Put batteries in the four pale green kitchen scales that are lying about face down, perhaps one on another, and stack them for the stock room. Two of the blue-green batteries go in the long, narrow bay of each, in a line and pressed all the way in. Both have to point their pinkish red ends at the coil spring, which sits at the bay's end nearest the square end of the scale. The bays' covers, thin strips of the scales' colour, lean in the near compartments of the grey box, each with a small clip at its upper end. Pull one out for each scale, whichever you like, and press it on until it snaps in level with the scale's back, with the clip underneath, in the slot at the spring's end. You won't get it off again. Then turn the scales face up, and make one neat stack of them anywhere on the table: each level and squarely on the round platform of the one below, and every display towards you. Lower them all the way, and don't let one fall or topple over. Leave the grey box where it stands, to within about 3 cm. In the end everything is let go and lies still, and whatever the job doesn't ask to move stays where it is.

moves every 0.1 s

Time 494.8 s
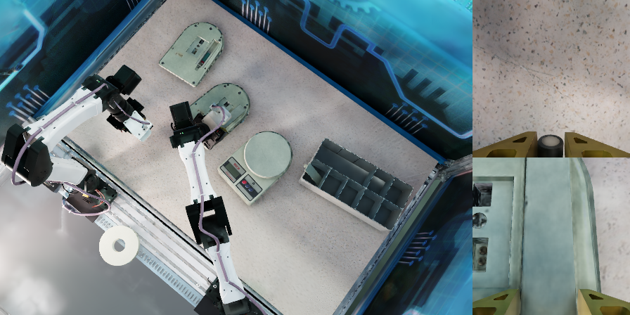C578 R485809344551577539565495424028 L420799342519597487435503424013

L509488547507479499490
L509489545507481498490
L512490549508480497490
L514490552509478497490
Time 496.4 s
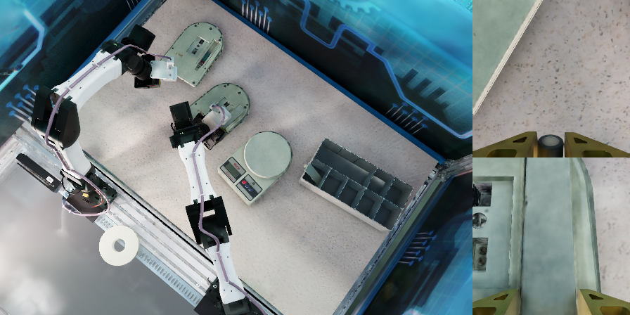C578 R485809344551577538565495424028 L435799381528595510503510401013

L526486545509480493490
L530487546509479492490
L533486545509477492490
L531485543509480492490
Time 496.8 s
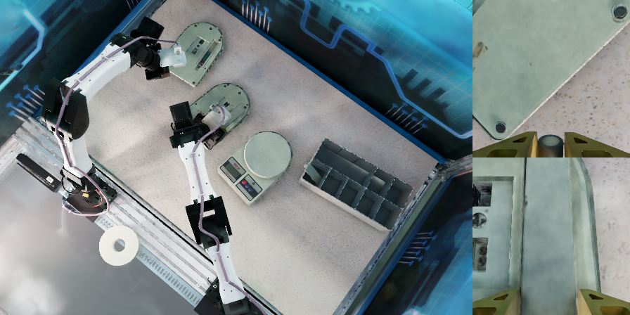C578 R485809344551577538565495424028 L442800390530594517522511403013

L533485544510479491490
L534485545509478490490
L532485542510480491490
L536485543510479490490
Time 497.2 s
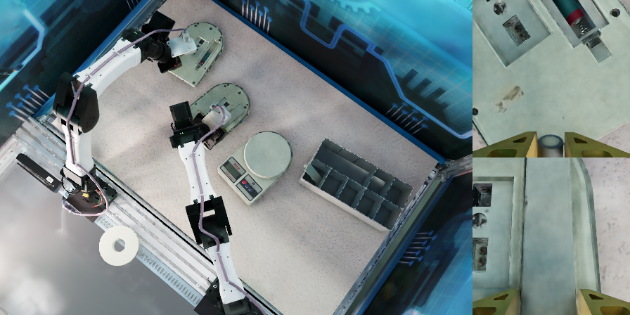C578 R485809344551577539565495424028 L450801398531592524539510408013

L538485543509478490490
L536484542509480490490
L538485542509479489490
L538486541509478488490
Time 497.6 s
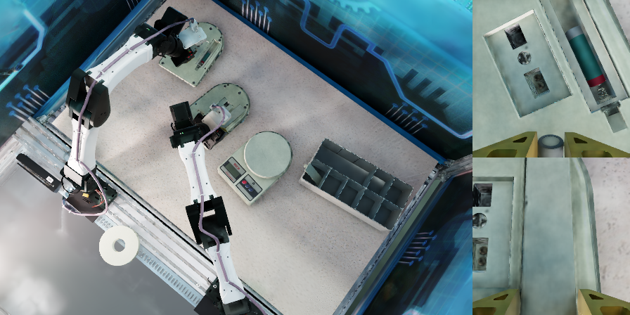C578 R485809344551577539565495424028 L459801406532590530554508416013

L535485539509480489490
L538487538509479488490
L537487538509479488490
L536487537509479488490
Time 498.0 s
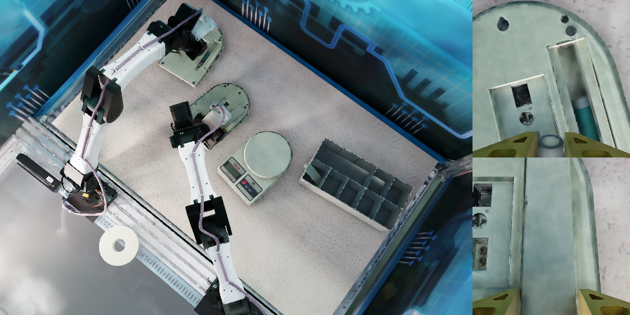C578 R485809344551577539565495424028 L470802413534587537568505427013

L532491532509482489490
L526493527508484491490
L523493525508486492490
L521491525509488492490
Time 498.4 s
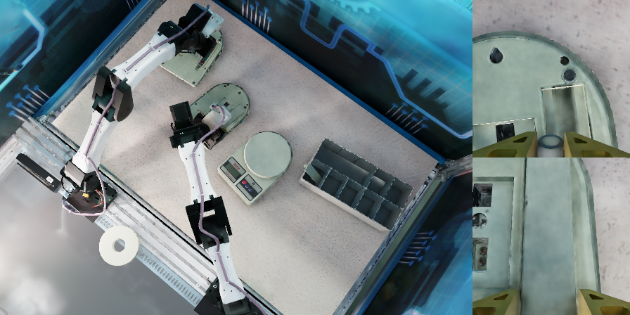C578 R485809344551577539565495424028 L476805417533585540576501435013

L518489522509490493490
L516488521509491493490
L517487522509492493490
L517489522509492493490
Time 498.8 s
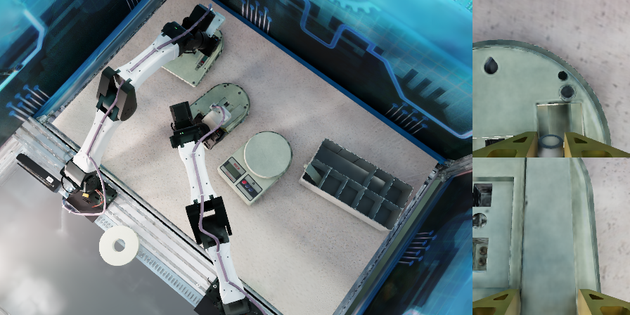C578 R485809344551577539565495424028 L478807419533584542580499440013

L518489521510492493490
L515490518509493494490
L514490517509494495490
L513490516508496496490
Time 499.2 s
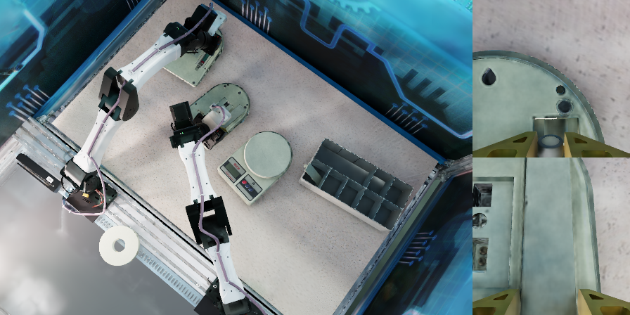C578 R485809344551577539565495424028 L480807420533583544582498443013

L511490516508496496490
L509489516508496496490
L508489514508496497490
L508489513507497497490
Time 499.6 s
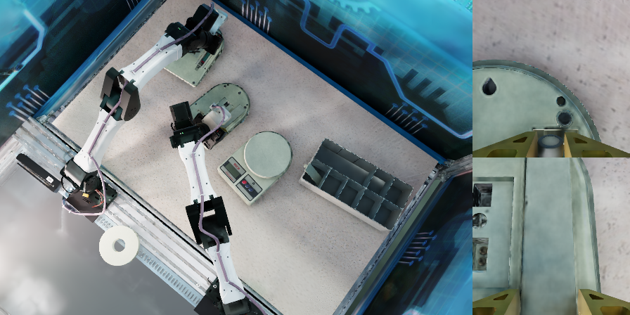C578 R485809344551577539565495424028 L481807422533582547583499444013

L507490510506498497490
L505492507504499498490
L502493504503500498490
L501496502
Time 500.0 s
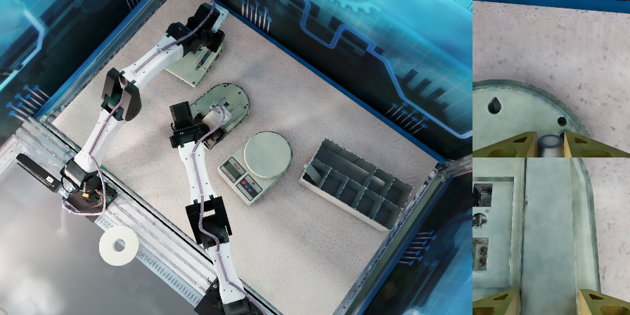C578 R485809344551577539565495424028 L482805424534579551584500445013

L501498500
L499500498
L498501497
L498501497
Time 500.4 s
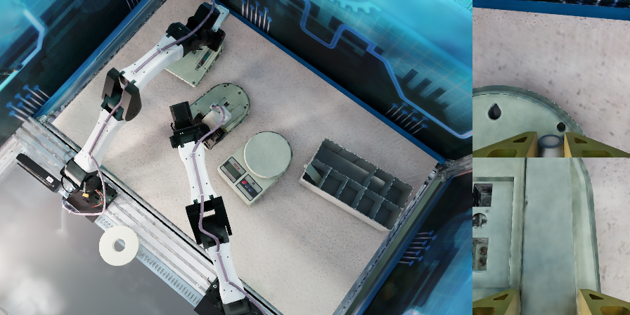C578 R485809344551577539565495424028 L483805424534578552584499445013

L498501497
L499498498
L500496499
L500495499
L500495499
L500495499
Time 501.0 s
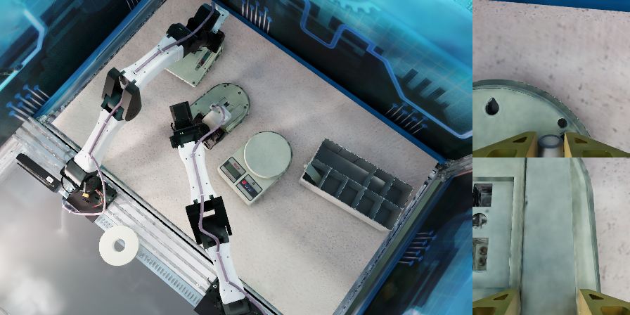C578 R485809344551577539565495424028 L482806424534579551584500445013

L500495499
L500494500
L500494500
L500494500
L500494500
R500499500 L500491499
R499498500 L501489498
R499497500 L502489497502500499490
